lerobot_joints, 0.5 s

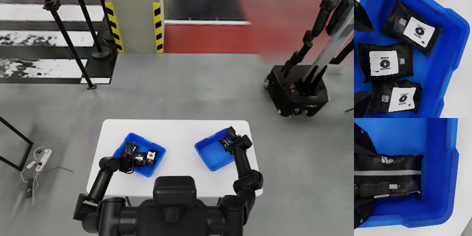R joints -43 -31 30 -54 6 50 43, 577 -416 38, 34 2 -94, 49 -86 16, 72. L joints -12 37 -10 -107 86 72 49, 437 264 87, 43 -5 -90, -7 -100 3, 94. Camera -120 -17 1431, 57 0 -82, 1 -100 0
{"right_j1.pos": -43.4, "right_j2.pos": -31.4, "right_j3.pos": 30.4, "right_j4.pos": -53.6, "right_j5.pos": 5.8, "right_j6.pos": 50.3, "right_j7.pos": 42.7, "right_grip.pos": 69, "left_j1.pos": -12.0, "left_j2.pos": 37.1, "left_j3.pos": -9.9, "left_j4.pos": -106.7, "left_j5.pos": 86.1, "left_j6.pos": 71.9, "left_j7.pos": 48.8, "left_grip.pos": 91}

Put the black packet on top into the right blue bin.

{"right_j1.pos": -43.6, "right_j2.pos": -31.3, "right_j3.pos": 30.4, "right_j4.pos": -53.3, "right_j5.pos": 5.8, "right_j6.pos": 50.1, "right_j7.pos": 42.6, "right_grip.pos": 82, "left_j1.pos": -12.7, "left_j2.pos": 36.9, "left_j3.pos": -11.3, "left_j4.pos": -105.4, "left_j5.pos": 84.0, "left_j6.pos": 70.8, "left_j7.pos": 46.8, "left_grip.pos": 91}
